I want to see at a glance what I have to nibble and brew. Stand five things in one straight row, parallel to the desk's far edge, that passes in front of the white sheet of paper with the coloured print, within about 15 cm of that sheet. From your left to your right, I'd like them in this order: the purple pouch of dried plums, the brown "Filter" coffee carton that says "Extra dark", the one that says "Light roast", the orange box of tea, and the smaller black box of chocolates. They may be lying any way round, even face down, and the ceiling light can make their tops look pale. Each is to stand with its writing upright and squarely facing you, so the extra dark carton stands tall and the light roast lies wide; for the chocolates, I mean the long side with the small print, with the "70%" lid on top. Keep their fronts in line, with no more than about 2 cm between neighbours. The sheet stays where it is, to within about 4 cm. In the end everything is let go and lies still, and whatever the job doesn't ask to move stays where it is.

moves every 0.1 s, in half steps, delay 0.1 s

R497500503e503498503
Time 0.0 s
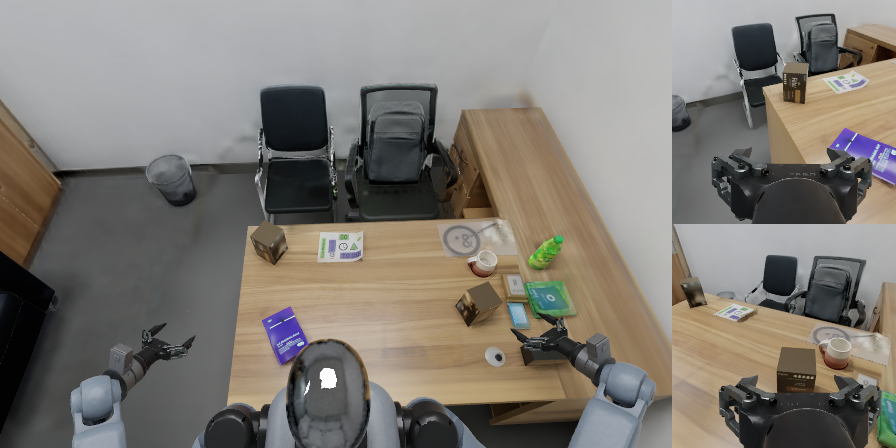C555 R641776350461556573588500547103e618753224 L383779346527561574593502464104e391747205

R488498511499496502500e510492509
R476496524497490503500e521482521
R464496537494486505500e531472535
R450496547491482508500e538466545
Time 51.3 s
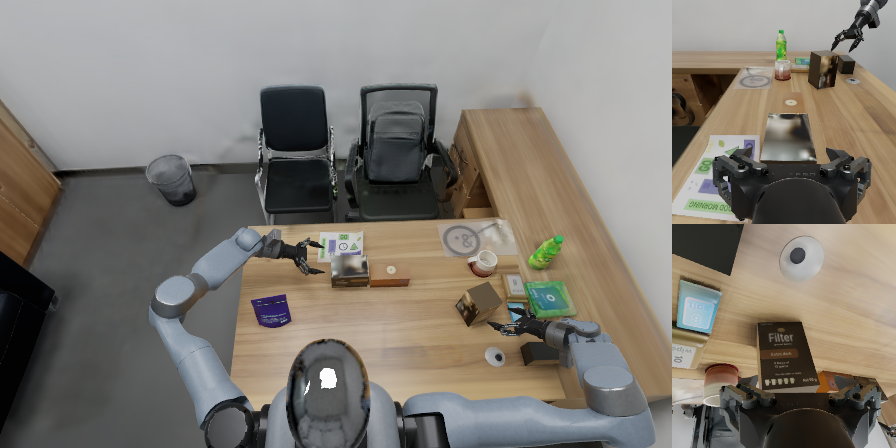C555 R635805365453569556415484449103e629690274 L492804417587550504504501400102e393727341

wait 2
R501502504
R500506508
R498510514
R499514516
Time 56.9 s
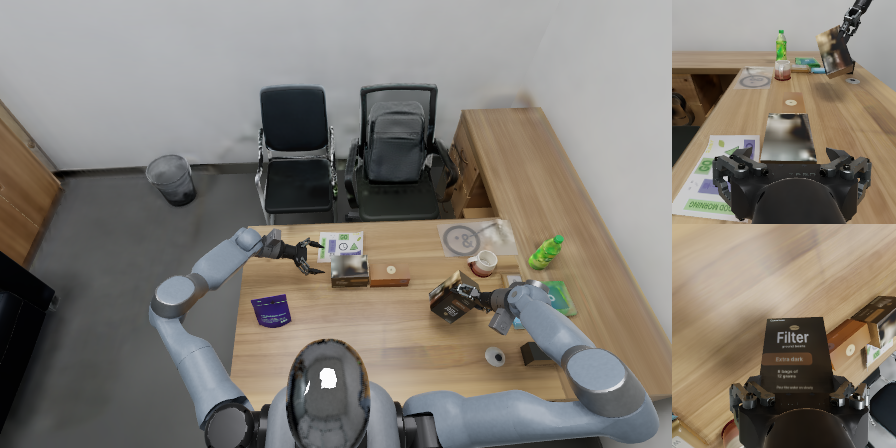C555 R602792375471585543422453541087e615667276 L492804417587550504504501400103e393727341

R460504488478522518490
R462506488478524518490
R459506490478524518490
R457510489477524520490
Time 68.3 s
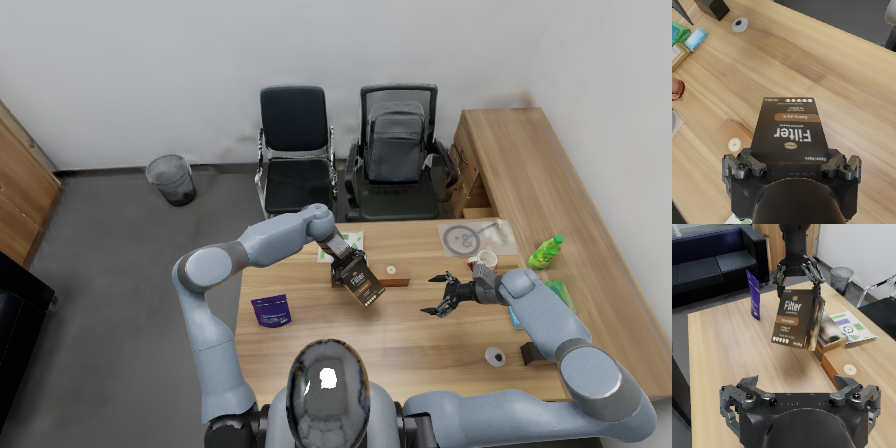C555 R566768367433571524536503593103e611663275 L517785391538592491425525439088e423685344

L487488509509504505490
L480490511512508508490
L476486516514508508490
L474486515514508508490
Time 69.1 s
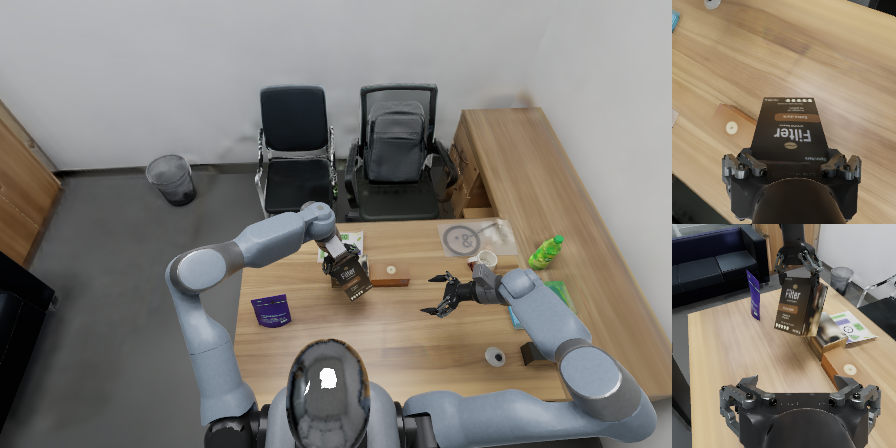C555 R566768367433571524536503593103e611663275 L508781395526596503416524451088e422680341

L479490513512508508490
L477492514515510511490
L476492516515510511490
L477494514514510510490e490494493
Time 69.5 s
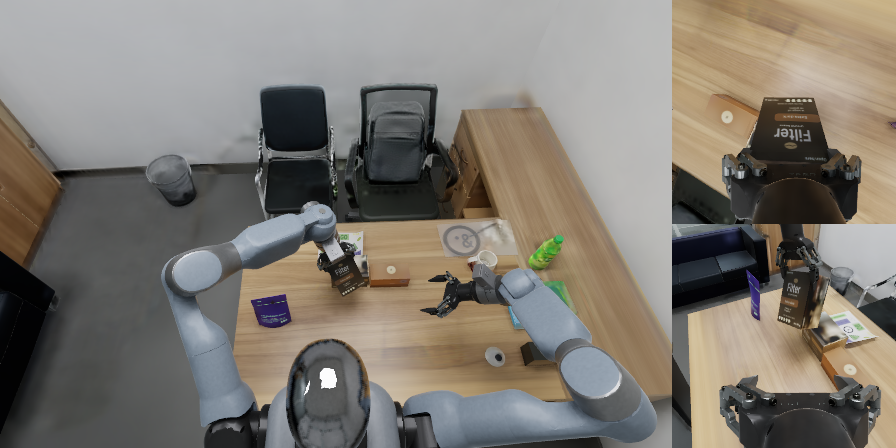C555 R566768367433571524536503593103e611663275 L504780398520597511412522459088e420679339

L478494516514508508490e487498494
L479496514514508508490
L477498514514510510490
L474498515515510511490
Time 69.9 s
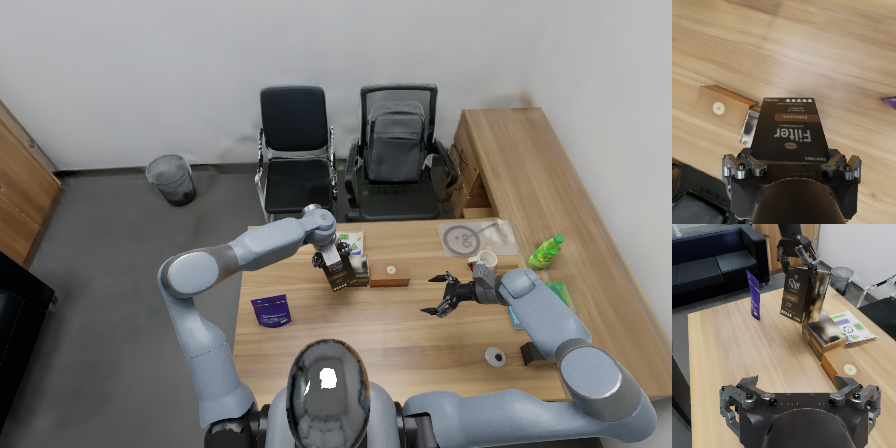C555 R566768367433571524536503593103e611663275 L499780402513597520408519467088e419677338

L476500516514508508490
L477502514514508508490
L474502515514508510490
L477502514514510510490e488504498
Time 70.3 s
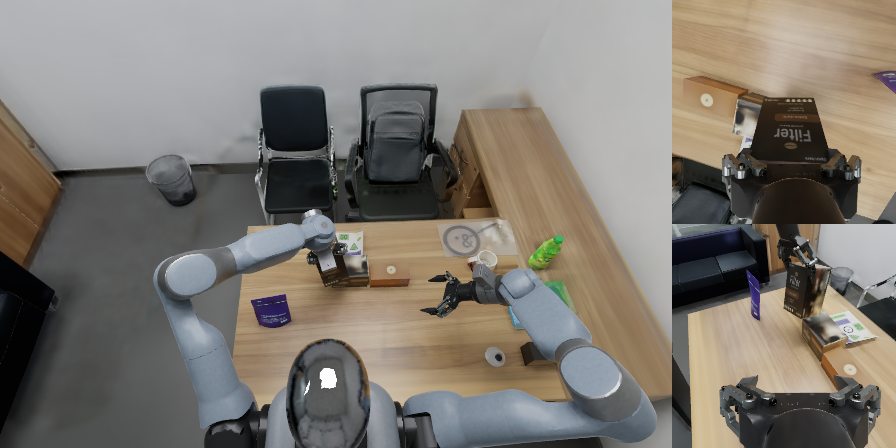C555 R566768367433571524536503593103e611663275 L493780405508595529404515475088e419675336

L476502516515510511490e486506498
L478510512512508508490
L480514511512508508490
L477512514512508510490
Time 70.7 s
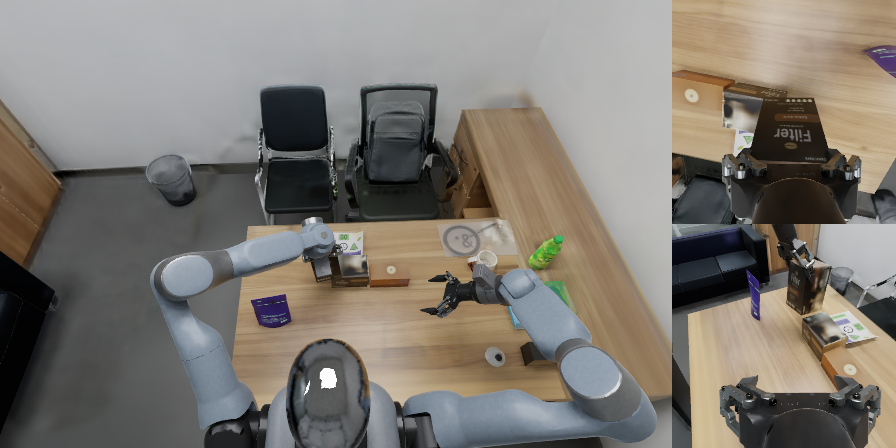C555 R566768367433571524536503593103e611663275 L489782408503592538402510483088e417676336

L478510512512508510490
L484506512510506507490
L488514507507506504490
L489520509507506504490e492514506
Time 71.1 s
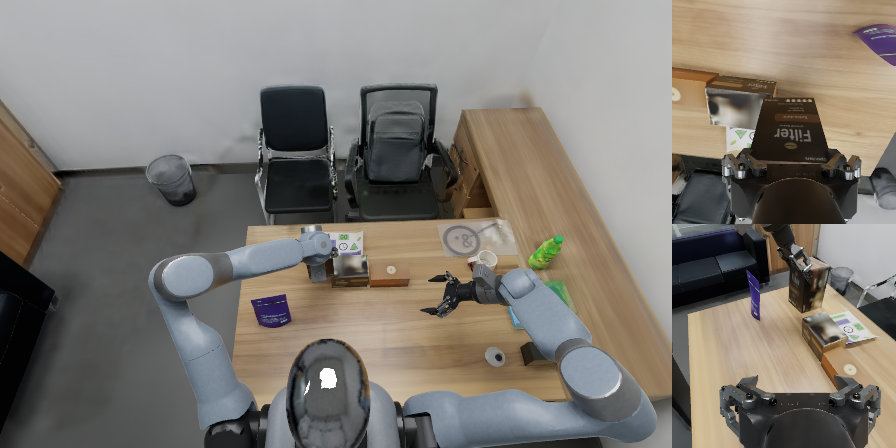C555 R566768367433571524536503593103e611663275 L485784410499590545401505489088e417676336

L488526507506504506490
L488526505505504504490
L489524507505504504490
L488526507507504504490
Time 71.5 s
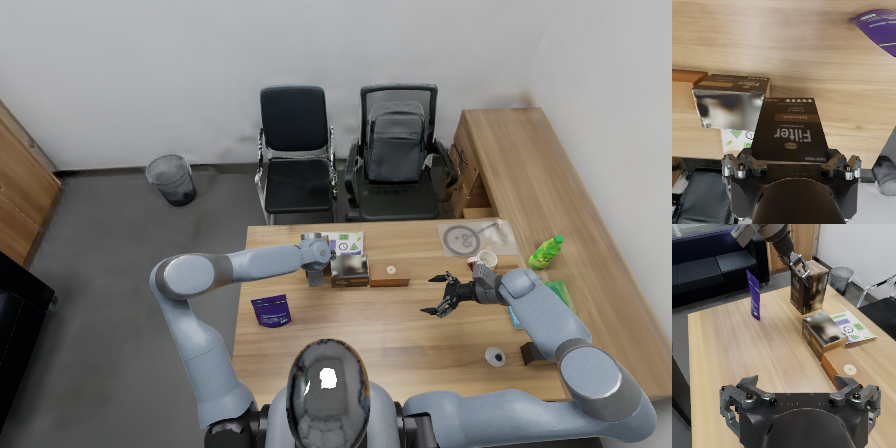C555 R566768367433571524536503593103e611663275 L482789412498587549400502492088e416678337

L493528502505504504490
L499530498
L499528502
L499528502e495524515
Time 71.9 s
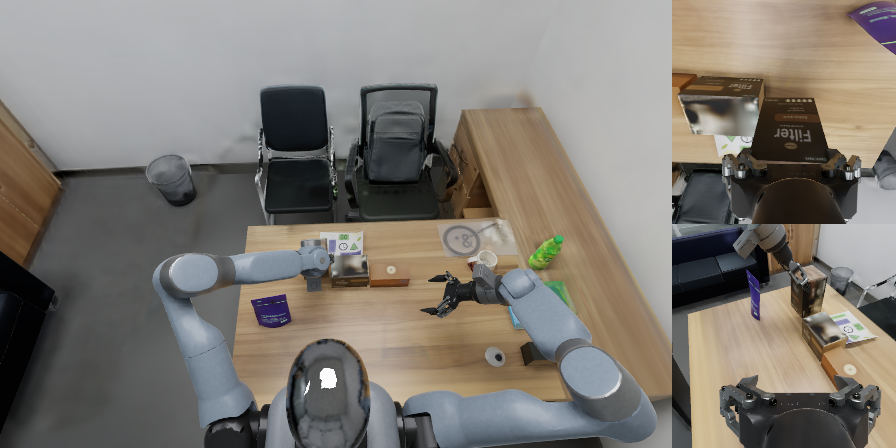C555 R566768367433571524536503593103e611663275 L481795412497586551400500494088e417680339

L499528504e493526515
L499528502
L501526504
L499520504
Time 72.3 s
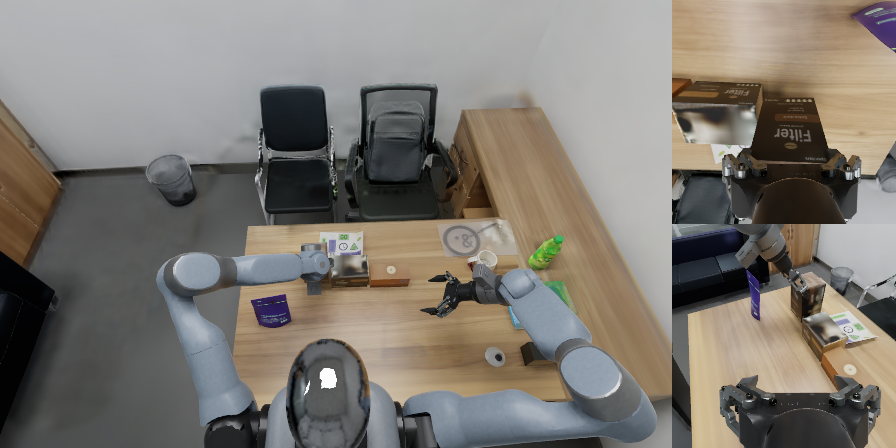C555 R566768367433571524536503593103e611663275 L481801412497586551400500494088e416684341

L499522504
L500524506
L501528504
L501526504e496528513
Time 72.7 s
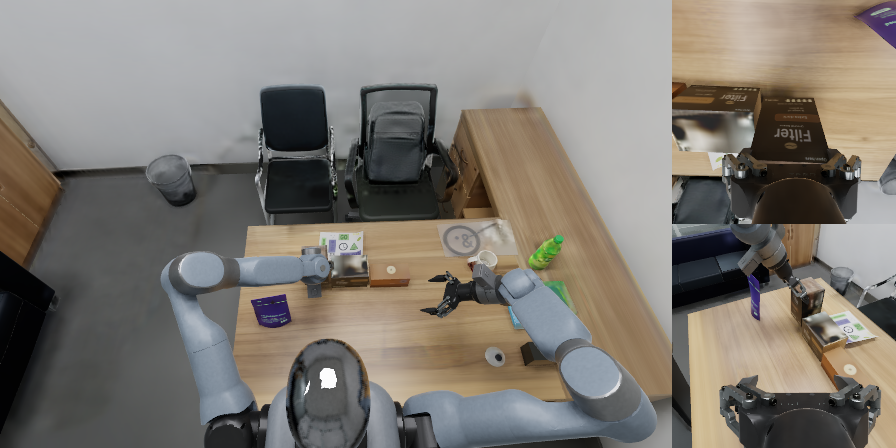C555 R566768367433571524536503593103e611663275 L480806412497586550400500494088e417687343

L501528504e494530513
L499520502
L501516504
L500520506
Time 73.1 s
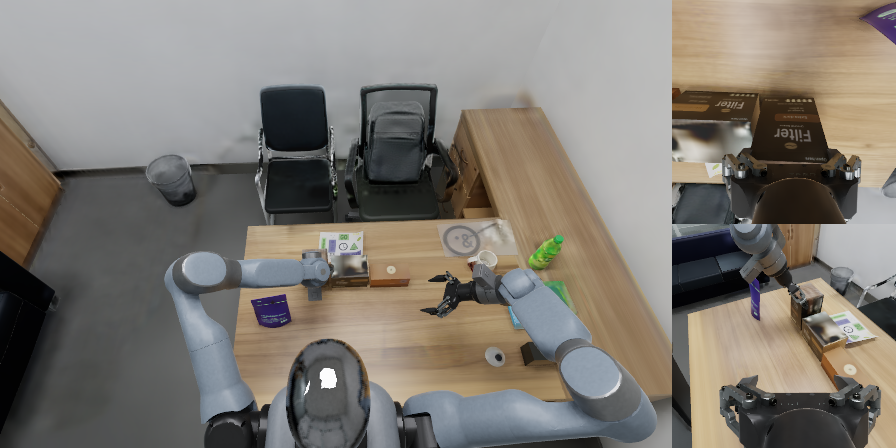C555 R566768367433571524536503593103e611663275 L480811412497586550400500494088e417691346

L499520502
L499510502
L503504505
L501502504502502501516e493514504
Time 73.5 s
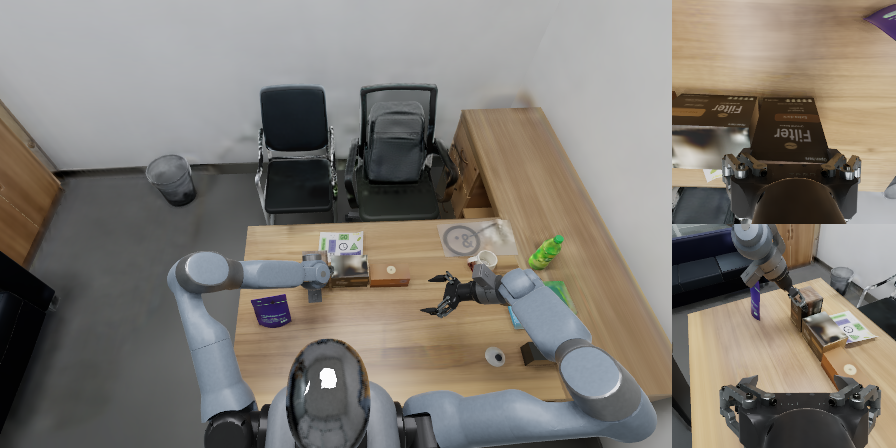C555 R566768367433571524536503593103e611663275 L480814412497586550400500494088e417693347

L501498504502502501516e491512501
L501498502500500500513
L501500502500500500505
L499500502
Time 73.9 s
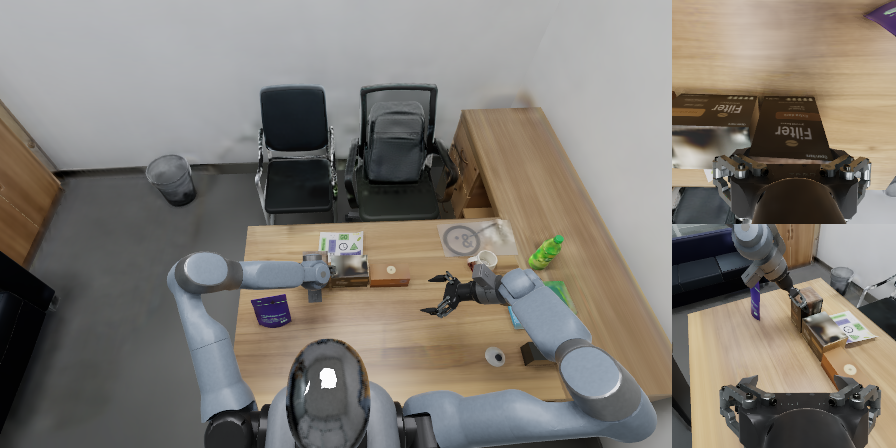C555 R566768367433571524536503593103e611663275 L480814413497586551400500495102e417695347

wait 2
L500488494
L500474485
L504440468
L505416456
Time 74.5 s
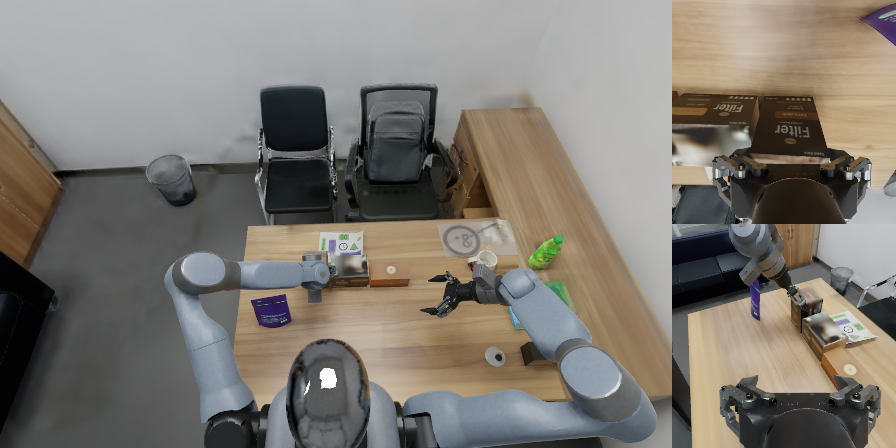C555 R566768367433571524536503593103e611663275 L480811411497586551400500494103e415692345

L507402462
L504400472
L503424484
L502450492
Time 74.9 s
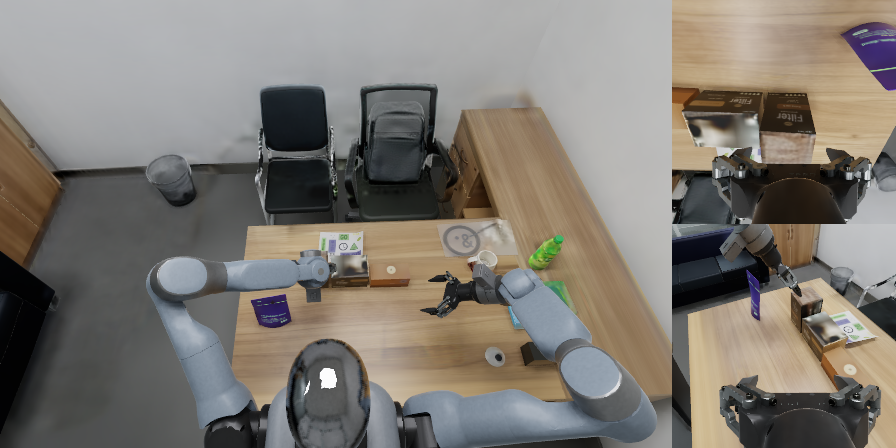C555 R566768367433571524536503593103e611663275 L481793404497586551400500495103e411683338

L500480494
L502490501
hold
hold
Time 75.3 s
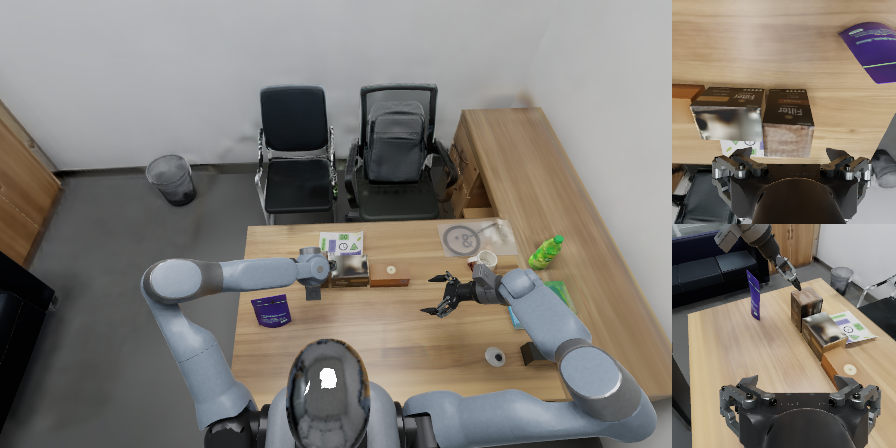C555 R566768367433571524536503593103e610663275 L481788403497586551400500495103e410680336

R506510500497502497500e496496505
R525538499493508489500e490490520
R551576497484514476500e478482539
R578612484477520466500e469478562
R604634469472522454500e458478581
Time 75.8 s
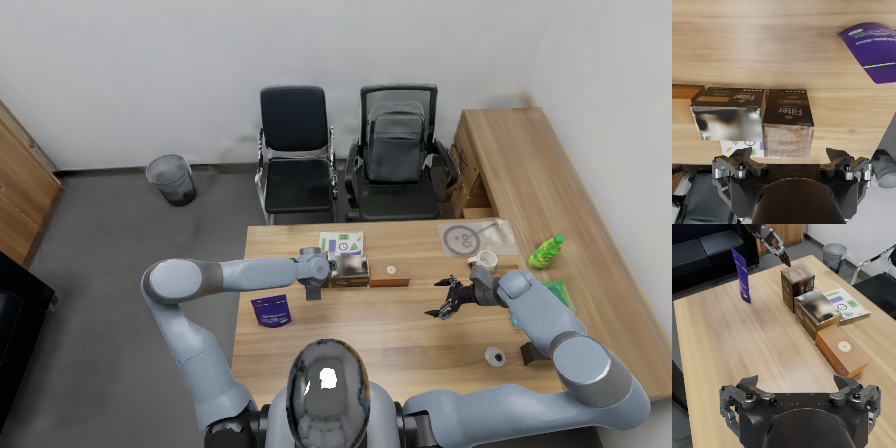C555 R574779367444580524544504590103e607661281 L481788403497586551400500495103e410680336

R632648444468522442500e449484599
R655644424468516434500e442492616
R673628406466508427500e436508627
R684600397465498422500e432524634
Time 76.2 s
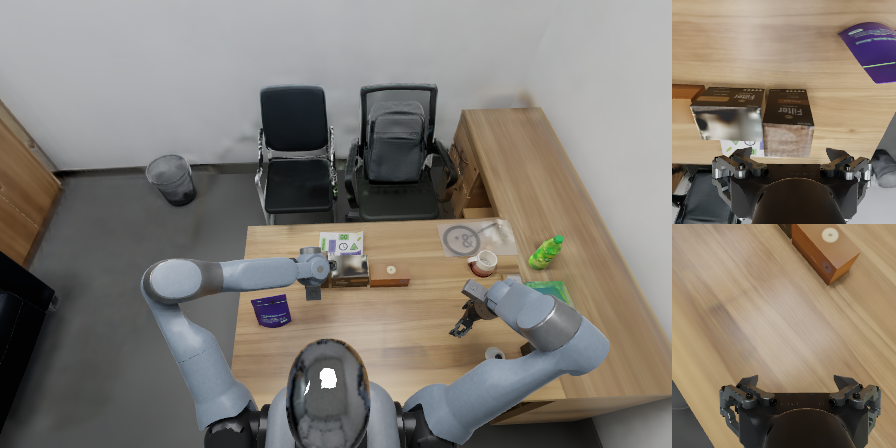C555 R604808356488599510558498582103e596659302 L481788403497586551400500495103e410680336

R681566400467486423500e428540635
R672534415471476424500e425556630
R651510435471466431500e428570620
R624494456471460439500e431580609
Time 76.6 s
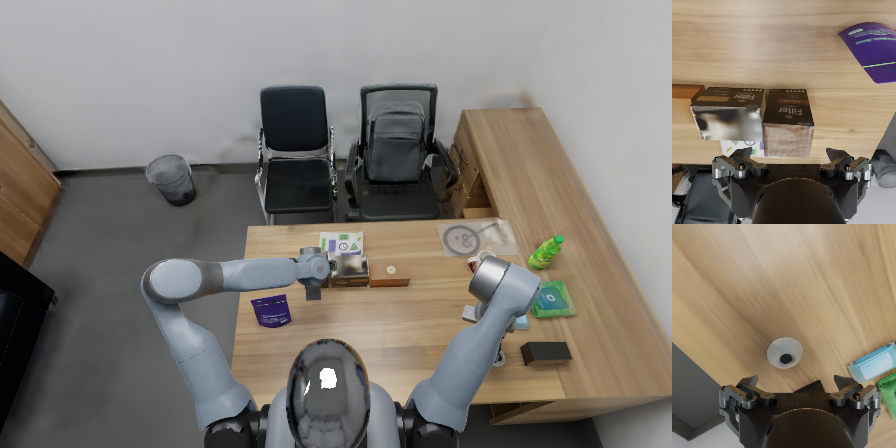C555 R642819340544589493542486589103e582667328 L481788403497586551400500495103e410680336

R596488481474456448500e437584591
R566488497477458459500e444580575
R540492506480462469500e451570556
R524496511486470479500e465556539
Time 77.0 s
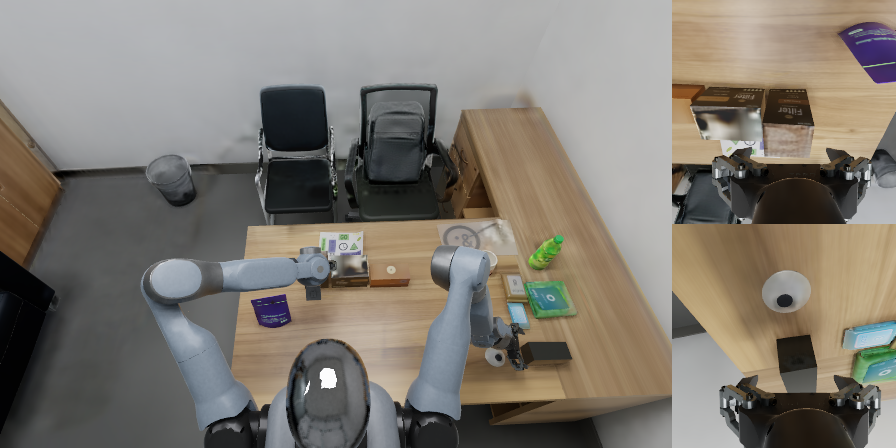C555 R661817338574567499509492599103e570682345 L481788403497586551400500495103e410680336

R510500503491482489500e479534521
R504498499495494494500e491514508
hold
hold
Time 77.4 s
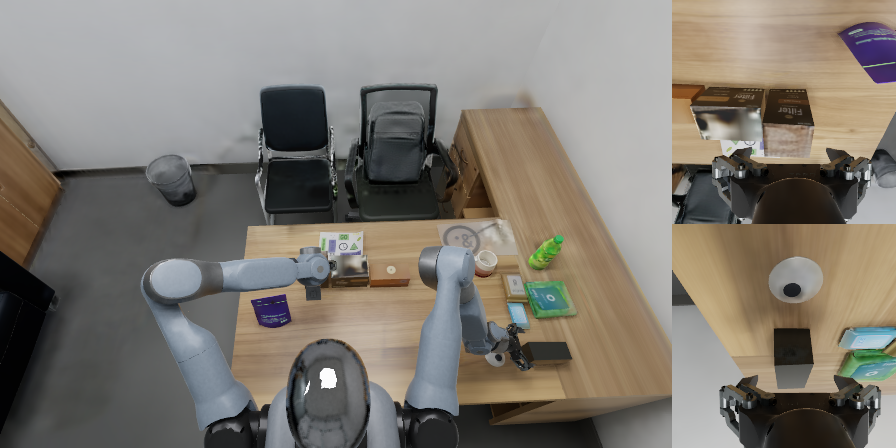C555 R663816339579561504497497600103e566689350 L481788403497586551400500495103e410680336

hold
hold
R510508501
R523516501
R542530500
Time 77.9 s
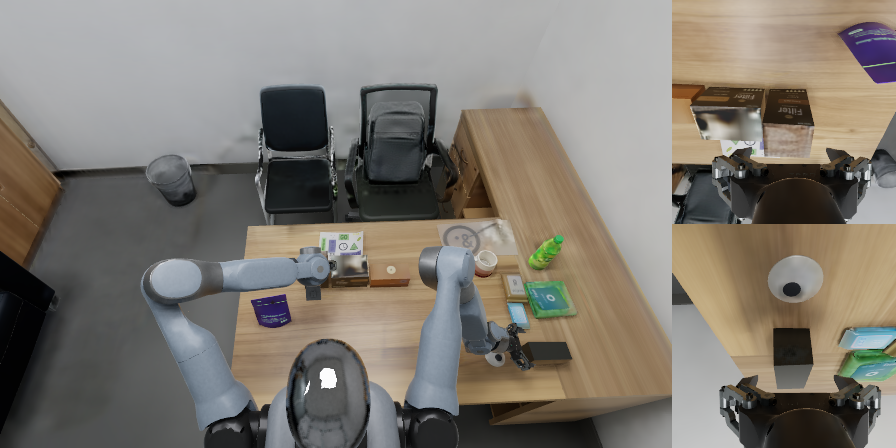C555 R664817339579561504497497600103e567691350 L481788403497586551400500495103e410680336

R554540502
R537526501
R530522503
R534528504
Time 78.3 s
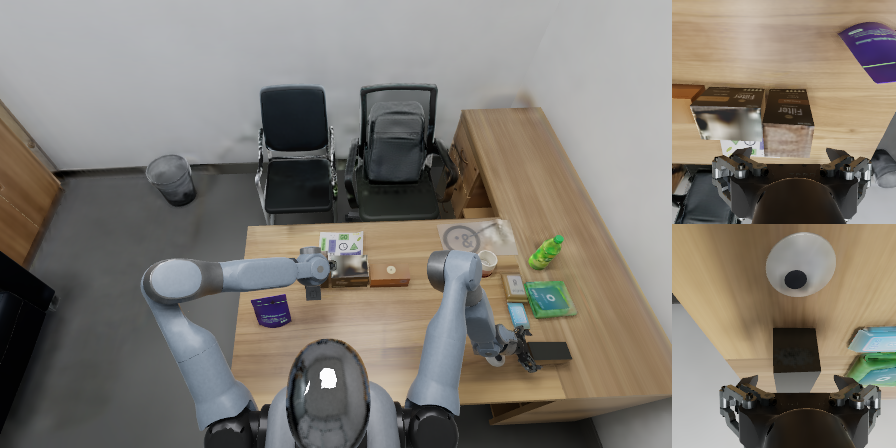C555 R672823339579561504497497600103e573697352 L481788403497586551400500495103e410680336

R529522501
R518512503
R508506502499498502460e494512505
R502502499499500502460e492508506
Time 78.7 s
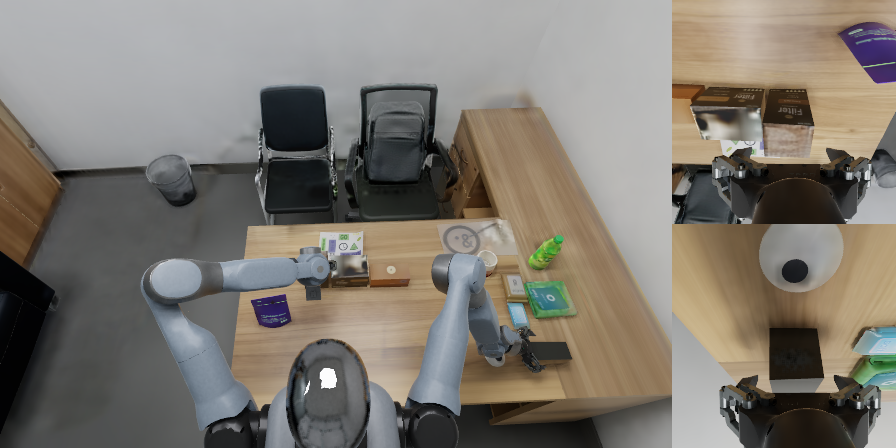C555 R677827340579561504497497600098e576701352 L481788403497586551400500495103e410680336

R502498499500500500460
R502500501500500500460
R500500500500500500460
R500500500500500500460
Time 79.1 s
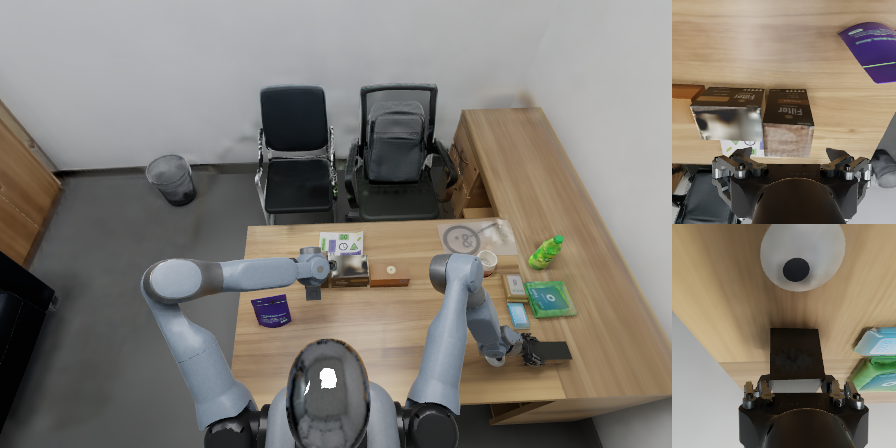C555 R677827340579561504497497600062e575702352 L481788403497586551400500495103e410680336

R500500500500500500460
R500500500500500500460
R500496500
R500490500
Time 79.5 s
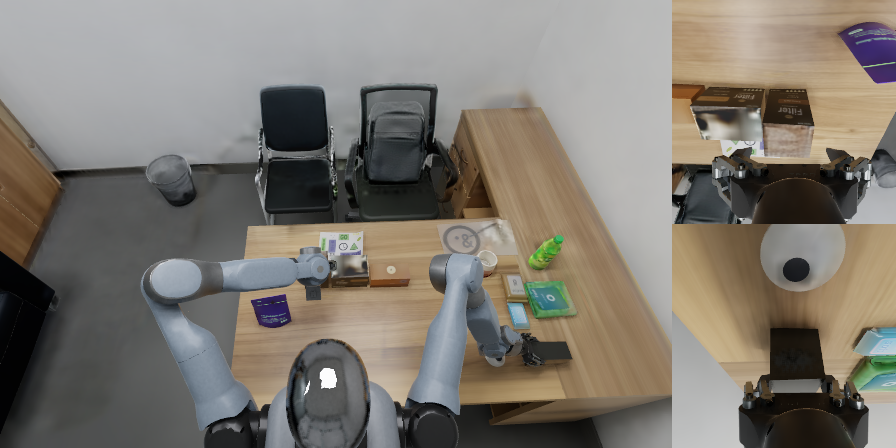C555 R677827340579562504497497600062e575702352 L481788403497586551400500495103e410680336

R495464503496496501490
R494438506491492501490
R488428513486486504490
R479430514479480508490e463428478
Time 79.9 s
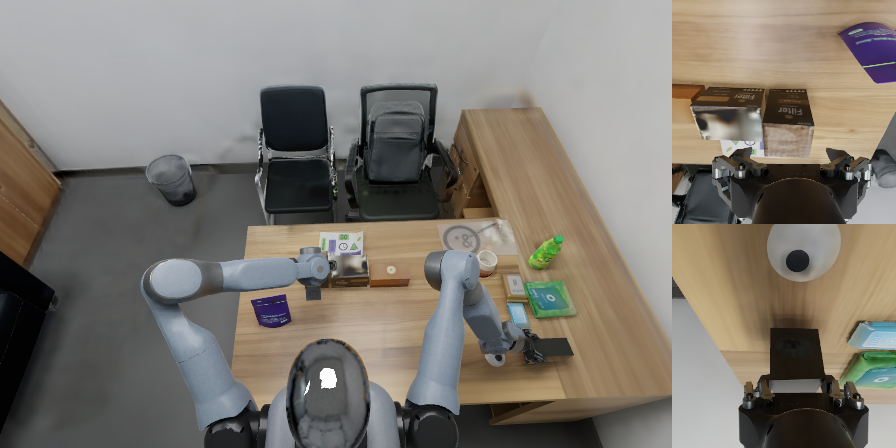C555 R675820341577564505492503600062e571696352 L481788403497586551400500495103e410680336

R487456509486488504490e485450481
R501480502
R503498497
hold
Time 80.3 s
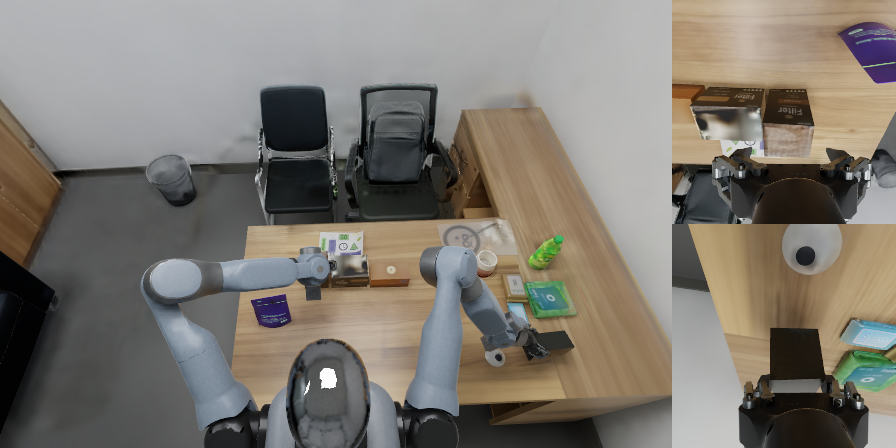C555 R673813342575566505485510598062e566688349 L481788403497586551400500495103e410680336

hold
R502496501
hold
R489480509491488503490
R476464516479476508490
R473456521474474509490e472446475
R473460519474476509490e487440467
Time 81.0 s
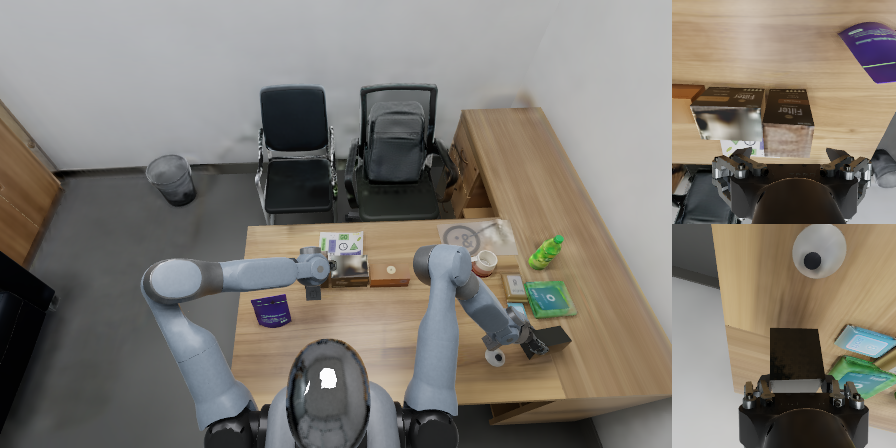C555 R670808344571570506473520594062e562685348 L481788403497586551400500495103e410680336

R472466523478476510490
R472468523476474509490
R473472521474474509490e490456470
R472472523474474509490e505450462
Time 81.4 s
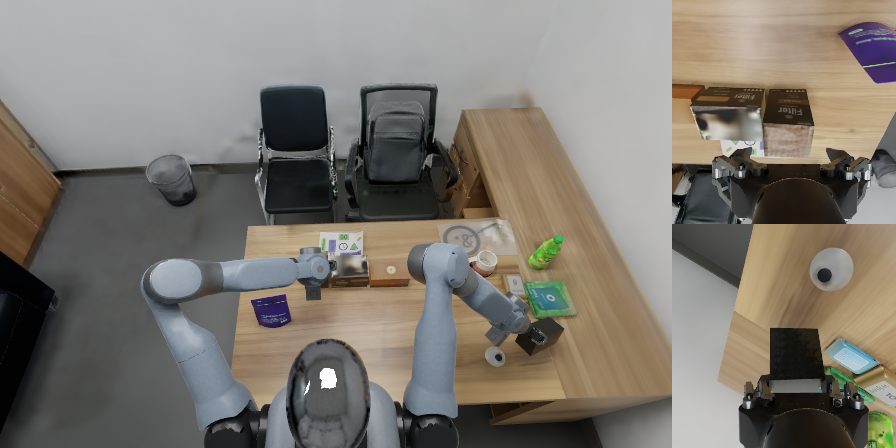C555 R664802348565576505454535582062e557676344 L481788403497586551400500495103e410680336

R471476527478476512490
R471478527476474511490
R473478525476474509490e505468470
R473480525476474509490e520462462
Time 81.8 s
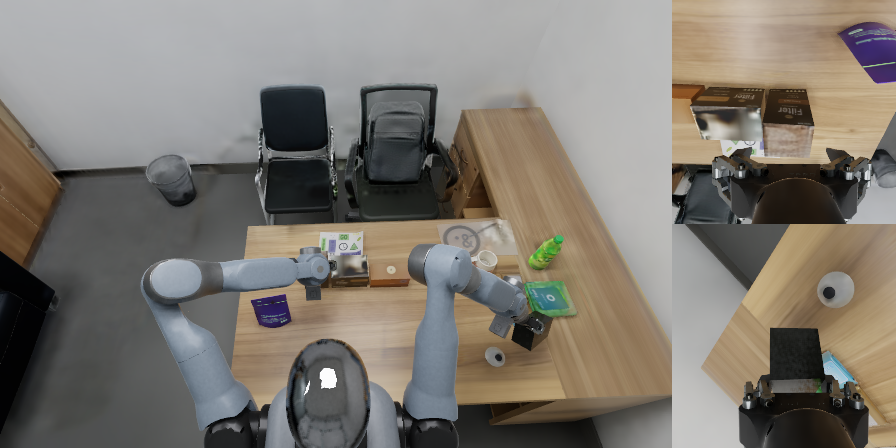C555 R658798351558581501436545563062e556669338 L481788403497586551400500495103e410680336

R470484529476474509490
R470486529476474509490
R471488527474474509490e525478474
R473490525474474509490e542476467
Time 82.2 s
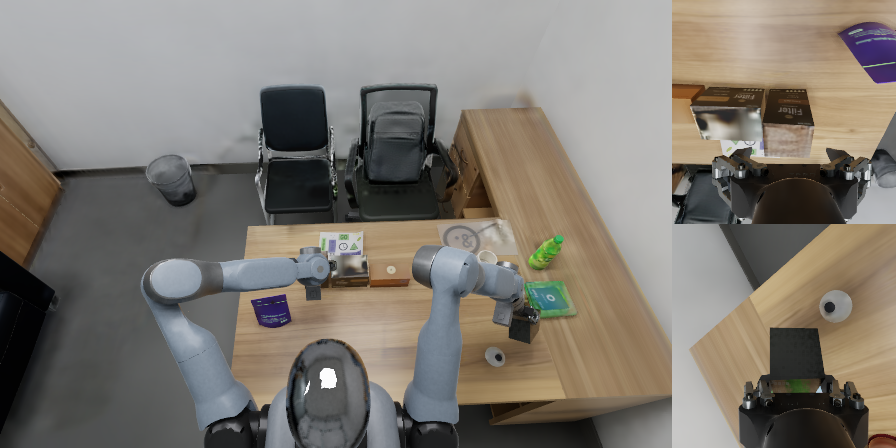C555 R652795355552585495423550540062e557664334 L481788403497586551400500495103e410680336

R470494531478474512490
R470496529476474511490
R471498527474474511490e522500496
R472500525474474511490e526504497
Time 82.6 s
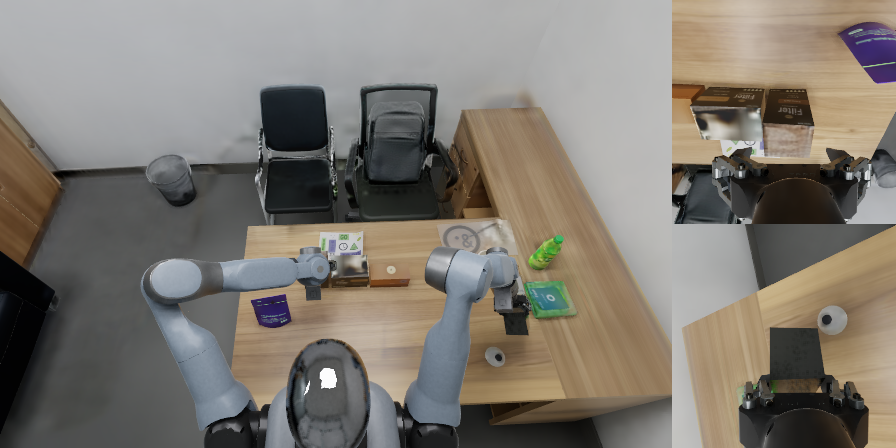C555 R646794360547587488414549514062e562662331 L481788403497586551400500495103e410680336

R469502526476474511490
R471502527474474509490
R470508522474476509490
R472510523474476509490
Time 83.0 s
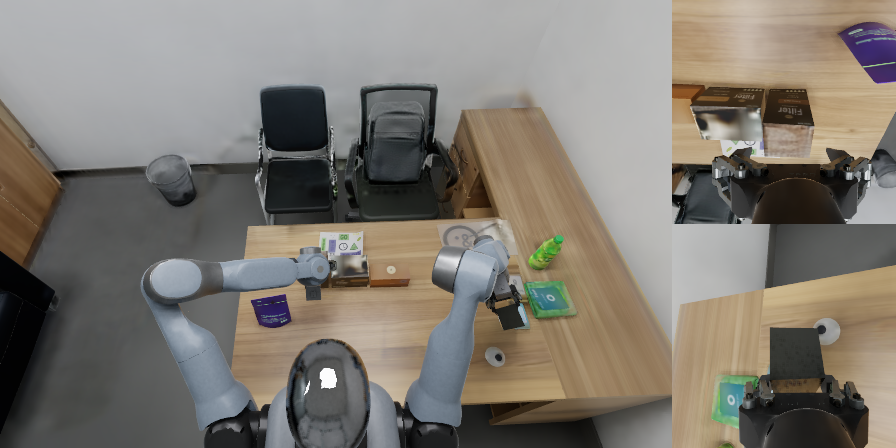C555 R640794364544588479410542487062e565664332 L481788403497586551400500495103e410680336

R472512523474474511490e471536539
R472514525474474511490e459542546
R476514524473474506490
R474518523474474509490
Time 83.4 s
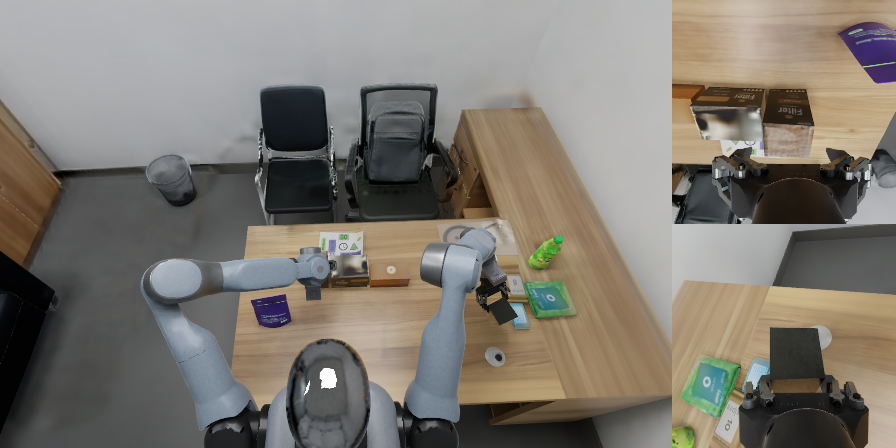C555 R634797368541586470412530463062e561671339 L481788403497586551400500495103e410680336

R472524525474474509490
R472526525474474509490e471552539
R470534524474474509490e471558539
R474538523472474508490
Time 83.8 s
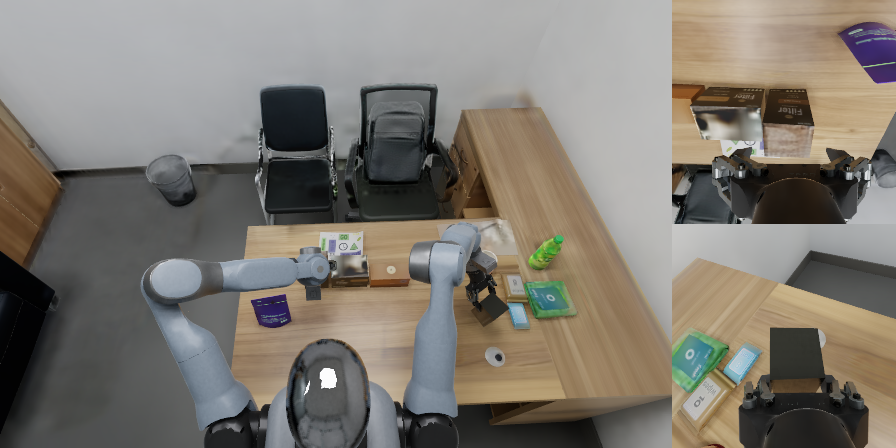C555 R628802372542582462419514442062e557680346 L481788403497586551400500495103e410680336

R480552519479480508490
R482562518486484506490
R491552508491490501490
R494544505
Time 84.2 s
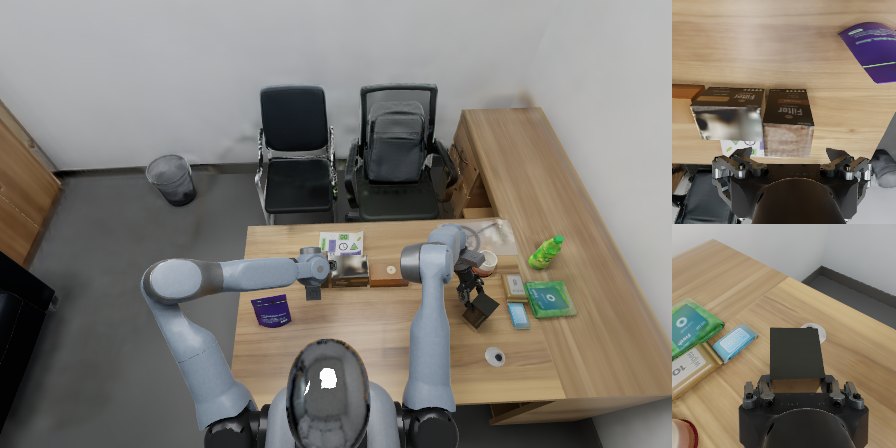C555 R625812375543579456428501431062e556692353 L481788403497586551400500495103e410680336

R499524504e518514503
R498512499e519504500
R500504500500502500540
R499500502500500500540
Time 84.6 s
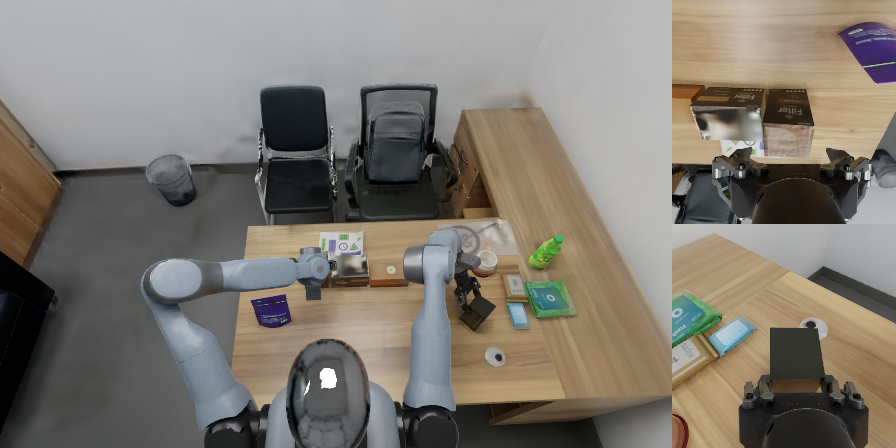C555 R624817375544578456429500430063e558695354 L481788403497586551400500495103e410680336

R500500500500500500538
R500500500500500500520
R498500499500500500506
hold
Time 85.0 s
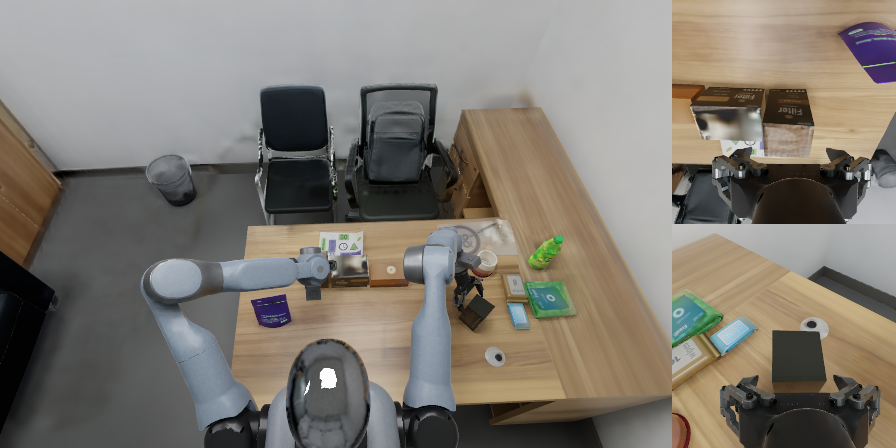C555 R624817375544578456429500430102e558695354 L481788403497586551400500495103e410680336

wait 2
R491486508
R485472514
R471440533
R464416543
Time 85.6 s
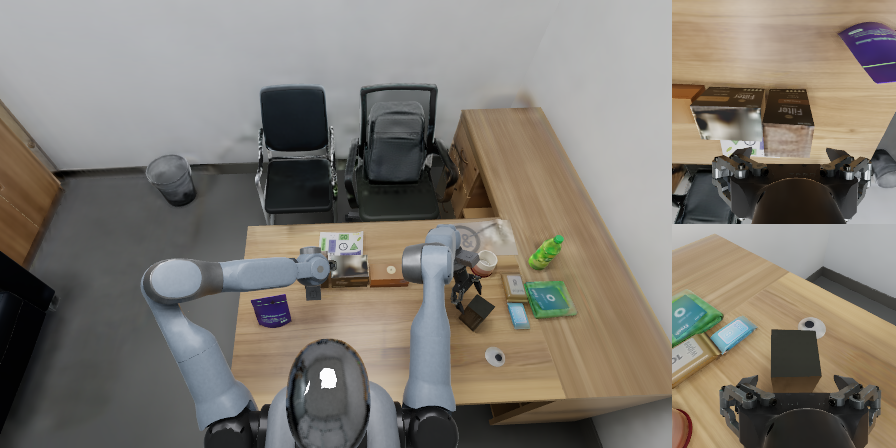C555 R622813377543578455428499430103e556693353 L481788403497586551400500495103e410680336

R473426540
R487448523
R496476507
R498492506e507494498
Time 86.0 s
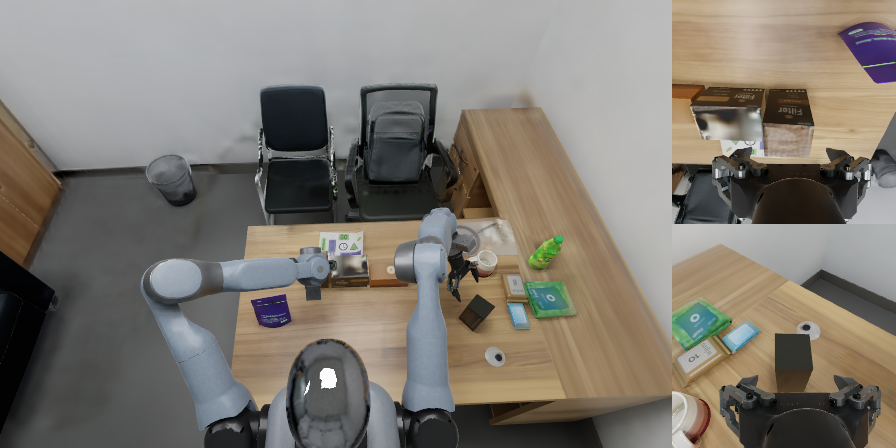C555 R617801383544578456428500430103e551689351 L481788403497586551400500495103e410680336

Re511498499
hold
hold
hold
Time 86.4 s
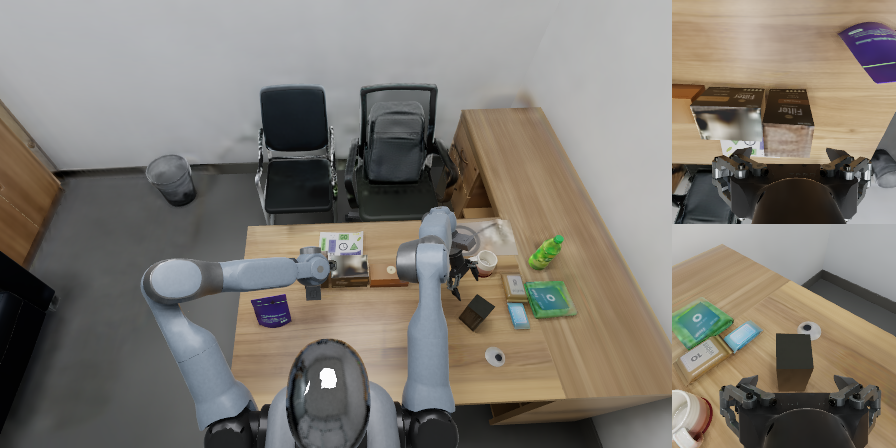C555 R617800383544578456429500430103e553687351 L481788403497586551400500495103e410680336

hold
R509496499502502501500e507496498
R532484497505504506500e526484491
R566470491511504512500e555466479
R591458482516506517500e578450463
R606454469522508523500e598444446
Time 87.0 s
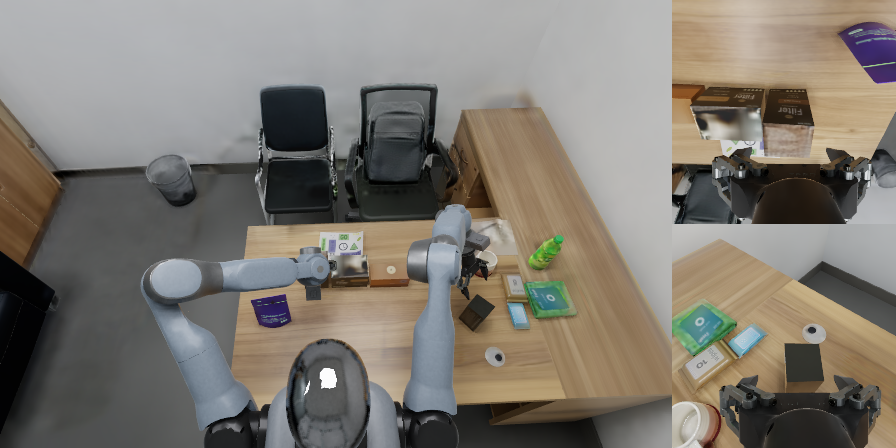C555 R625796382538583459427500431103e561683347 L481788403497586551400500495103e410680336

R614462455527508529500e614442428
R610474442531508535500e626446411
R596494433538506541500e633458394
R575514431543506543500e634474378
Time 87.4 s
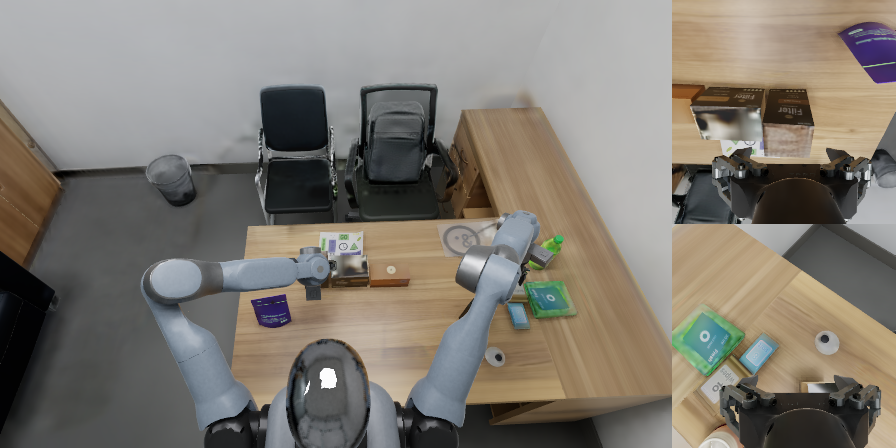C555 R648790373515596477425496434103e584673332 L481788403497586551400500495103e410680336

R548532433547504546500e631494371
R514550446551502547500e624518368
R487560460553502545500e612538371
R459564477553500545500e599558382
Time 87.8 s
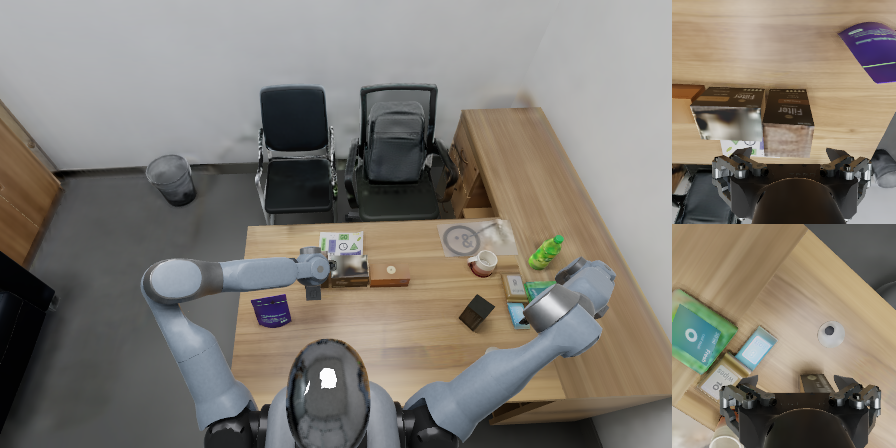C555 R657797361483598512425495434103e610673306 L481788403497586551400500495103e410680336

R440558496552498543500e584572396
R430548510548498540500e568578414
R425536519544500534500e552576432
R433526521536500528500e539566449
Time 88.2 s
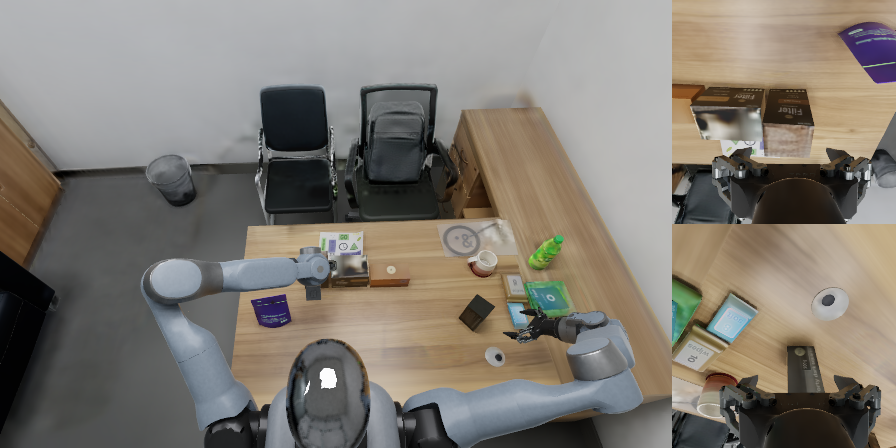C555 R645809360456578545427498431103e627687286 L481788403497586551400500495103e410680336

R444514520527498521500e525552466
R466506515517500512500e514532481
R487502509507500504500e504512493
R495500503
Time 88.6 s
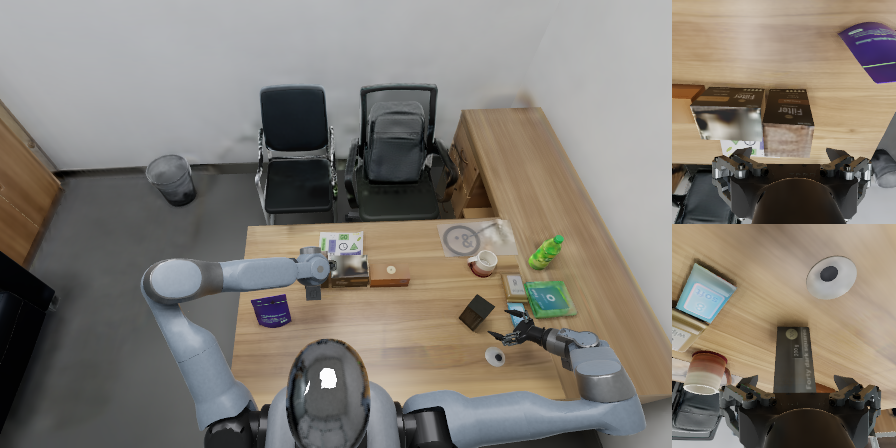C555 R635812363447564556428500431103e632696280 L481788403497586551400500495103e410680336

hold
hold
hold
R492506506
R486512512
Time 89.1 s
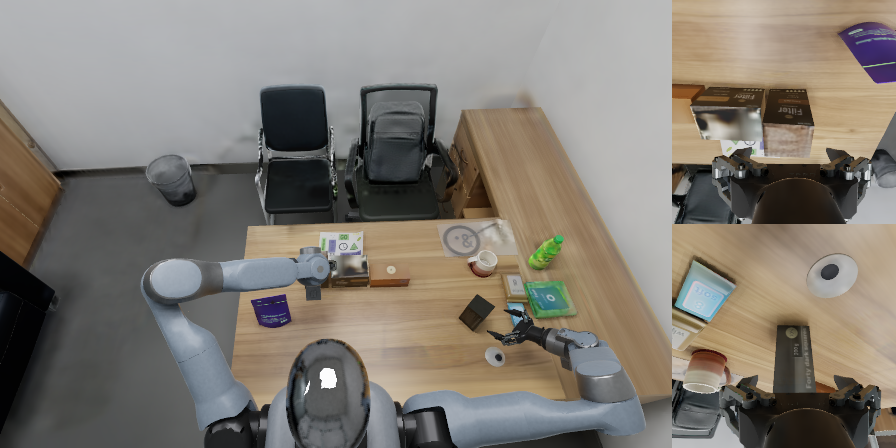C555 R635812364447563556428501431103e632697279 L481788403497586551400500495103e410680336

R473526525
R465536533500502500500e515544477
R463534531e514546473
R467522532
